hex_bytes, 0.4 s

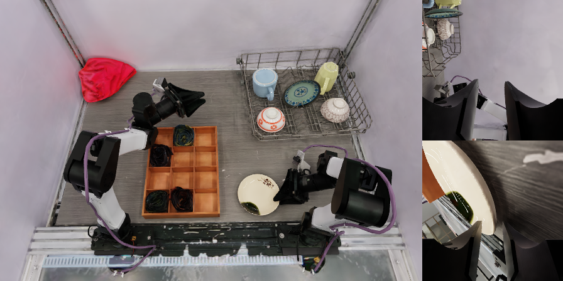R 221 945 298, -70 71 7, 69 71 -14, 25. L -52 718 573, 82 -5 58, -8 -100 3, 30. Camera 965, -2 87 49, 100 2 0

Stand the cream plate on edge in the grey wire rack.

7FE7D38238028017FAB17800800800800800800A56
